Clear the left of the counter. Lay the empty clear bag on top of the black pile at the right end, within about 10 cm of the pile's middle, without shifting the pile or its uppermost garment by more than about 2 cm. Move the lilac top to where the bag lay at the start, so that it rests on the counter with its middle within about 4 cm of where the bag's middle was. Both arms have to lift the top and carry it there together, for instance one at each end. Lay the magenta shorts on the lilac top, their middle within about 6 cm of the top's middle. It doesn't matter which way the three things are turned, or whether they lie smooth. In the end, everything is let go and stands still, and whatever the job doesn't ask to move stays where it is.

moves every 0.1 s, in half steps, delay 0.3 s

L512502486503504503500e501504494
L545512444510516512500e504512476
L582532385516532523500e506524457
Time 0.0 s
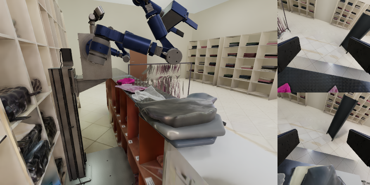C515 R568469442587537531543473414087e537499407 L501469611589533531540474412087e469504591

L603556325521546532500e507532438
L603586274523556538500e504534422
L580614233521564542500e499534413
L542636217518566545500e494530407
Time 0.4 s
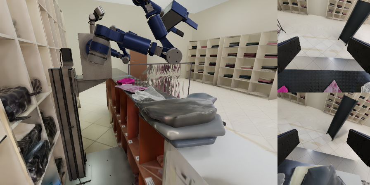C515 R568469442587537531543473414087e537499407 L514474593589542519527487404087e469507585

L499644221515562544500e489526409
L462638248510554541500e486520416
L440616292506544533500e485514427
L440586348504532525500e487508446
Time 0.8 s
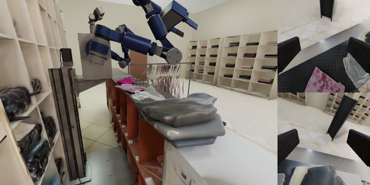C515 R568469442587537531543473414087e537499407 L527500536572568488481504402087e469514567

L461550416503518516500e492504468
L483516470501506507500e497500487
L498504494
hold
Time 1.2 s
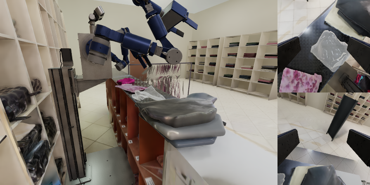C515 R568469442587537531543473414087e537499407 L516522496549583474452501412087e466517554

hold
hold
R500502500e500500500
R503506503501502502500e500504500
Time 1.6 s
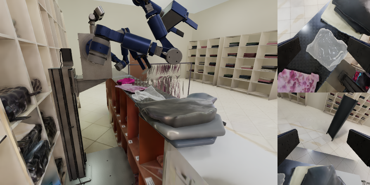C515 R568469442587537531543473414087e537499407 L515524494547584474451500413087e466517552

R503514507500506503500e498506501
R506520511500508503500e497510503
R508526514501510504500e497514503
R508532517501512504500e497516503
R507538518500514503500e495520504
R507542518501516502500e494522502
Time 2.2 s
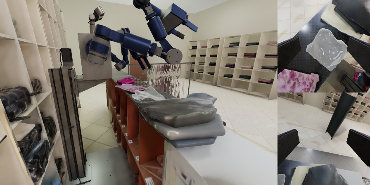C515 R569473443588539527539474412087e536501407 L515524494547584474451500413087e466517552

R507546518501516502500e494524502
R505548519502516499500e493526501
R502550522502516496500e493526501
R499552521501514494500e492526499
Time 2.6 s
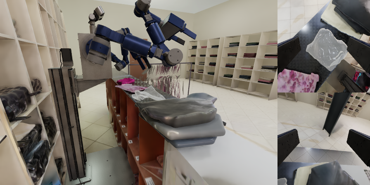C515 R570481447590541517529476407087e535505408 L515524494547584474451500413087e466517552

R496552521501514492500e492528499
R492552522501512489500e490528498
R488550523504508486500e489528496
R483548524506506485500e491528495
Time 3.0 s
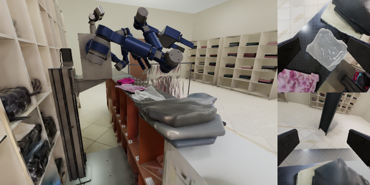C515 R571492451593537507516477404087e534511407 L515524494547584474451500413087e466517552

R479546525507502484500e491526495
R476544524509498482500e491526492
R469544525506494482500e489524493
R464540526509492482500e491522495
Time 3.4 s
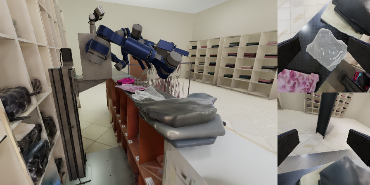C515 R568503456596527502508480402087e532517407 L515524494547584474451500413087e466517552

R460538527510488484500e491520495
R457536527512484486500e491520492
R456532525513482487500e491518492
R452532523512482490500e492516493
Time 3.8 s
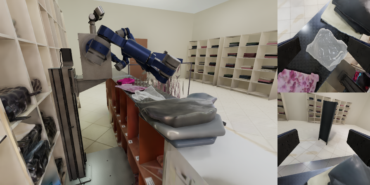C515 R562511461599513508510486401087e530522405 L515524494547584474451500413087e466517552

R449530523512480493500e493514495
R451526522512480493500e495512494
R454522516512480496500e495510494
R456520515510480497500e497508493
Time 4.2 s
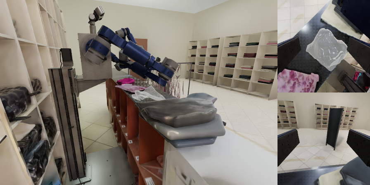C515 R552518467598502522522495403087e528525403 L515524494547584474451500413087e466517552

R459516513510482500500e496508495
R465514510508484501500e497508497
R472512507507488499500e497506497
R480508503504492499500e497506500
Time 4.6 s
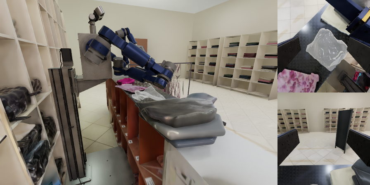C515 R542522470593497536536503407087e527527402 L515524494547584474451500413087e466517552

R488504502e498504501
R496502501e498502501
hold
hold
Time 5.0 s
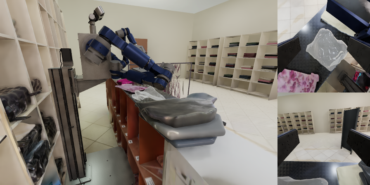C515 R537524472590495543544507410087e527528401 L515524494547584474451500413087e466517552

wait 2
R492510506496496501500e498502504
R468538521481490502500e495508519
R436574536463480502500e490516542
R406602542445470498500e485518558
R380616540433460493500e478522574
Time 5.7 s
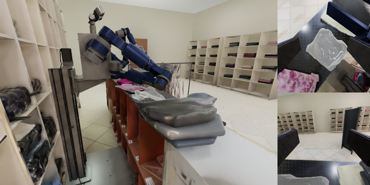C515 R534527473589496546546504411087e526529403 L515524494547584474451500413087e466517552

R363620531428452484500e471522582
R358618514425446473500e463520591
R362608501426440462500e458512595
R376590489432436454500e453506594
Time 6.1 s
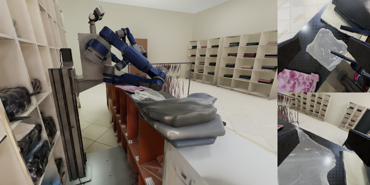C515 R513549481575518563565465432087e522533416 L515524494547584474451500413087e466517552

R397572483443436448500e449500590
R421556484453442445500e447496584
R443540490462448446500e449494574
R464526493472458453500e458490557
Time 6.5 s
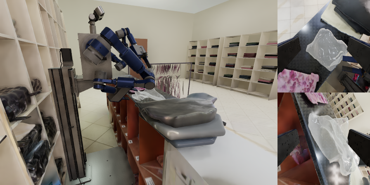C515 R485572480552537577563423495087e513536435 L515524494547584474451500413087e466517552

R478514498484470464500e467492542
R490506500491484479500e479496525
R496502501497494493500e493498508
hold
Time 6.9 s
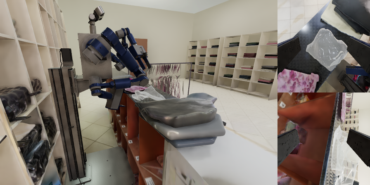C515 R475580478539541582525409534087e504535449 L515524494547584474451500413087e466517552

hold
hold
hold
L505516496503504500500e500504503
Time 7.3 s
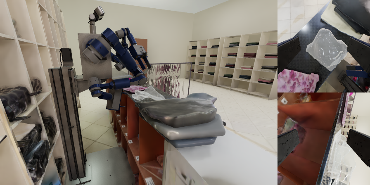C515 R474580478537541583517409538087e502534452 L515524494547584474451500413087e466517552

L518562491509512508500e498514510
L530618486517522517500e496522514
L532656489519526523500e494528518
L526664497514526524500e492530519
L518644506511522520500e493526516
L509592508504512512500e494518512
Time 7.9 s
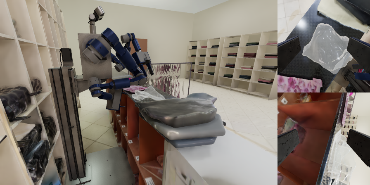C515 R474580478537541583517409538087e502534452 L520541491537590476441503420087e465520554

L502536506501504504500e497508505
L498506501
hold
hold
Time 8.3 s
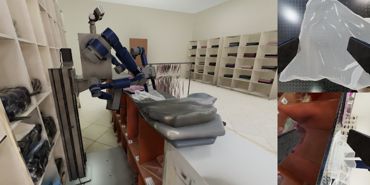C515 R474580478537541583517409538087e502534452 L523567492522595478431500428087e464525557

hold
R511500507500500500470 L500512500500500500469
R520500515500500500470 L500522500500498500469
R522500518500500500489 L500526500501498502489e484524480
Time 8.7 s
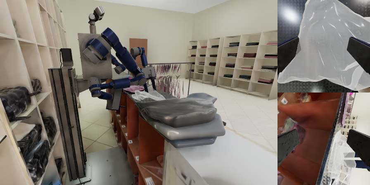C515 R474580478537541583517409538087e502533452 L523567492522595478430500428087e464525557

R522500518 L500526500e479528474
R522500518 L499526498
R522500518 L500526500
R516500510 L500516500
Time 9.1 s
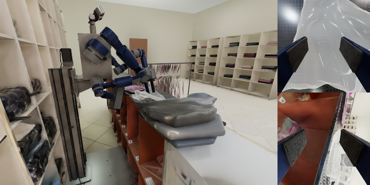C515 R477580481537541583517409537059e505529452 L523571492522595479430500428058e462528556

R511500504 L500512500e482520478
R511500504 L500512500e480522472
R511500504 L499512498
R511500504 L497512500
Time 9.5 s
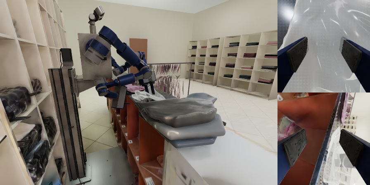C515 R481580484537541583517409537058e509523452 L523575492522595479431500428057e460531554

R507500502 L487506503
L477504506e477528488
L472506510e473532483
L469504509
